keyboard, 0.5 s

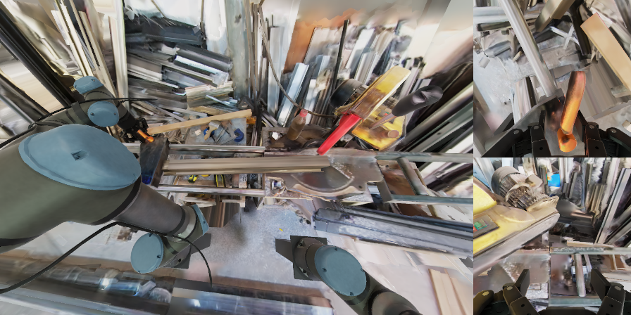R 698 340 249, 6 87 49, 100 -4 -6, 88. L -531 600 446, 0 100 0, 46 0 89, 44. Camera 777, -4 89 46, 100 5 0

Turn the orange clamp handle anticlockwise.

L> r1 s13 q21 x1
